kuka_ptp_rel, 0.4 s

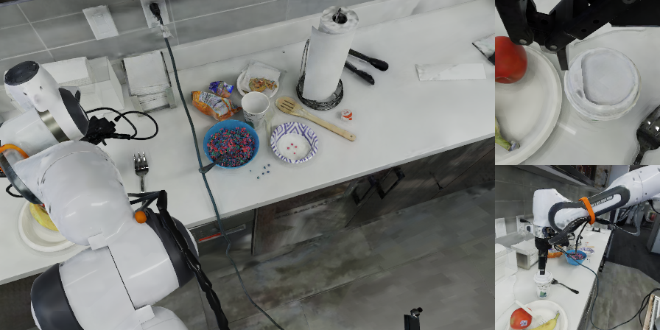R joints 7 22 26 -96 -12 118 -10, 578 324 156, 3 0 -100, 72 -69 2, 88. Camera 101 -113 1037, 45 0 -89, 1 -100 0

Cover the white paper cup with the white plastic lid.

PTP_REL {A1 -0.04, A2 -0.54, A3 0.24, A4 1.93, A5 0.49, A6 -2.41, A7 -0.68}
GRIP(87.9)
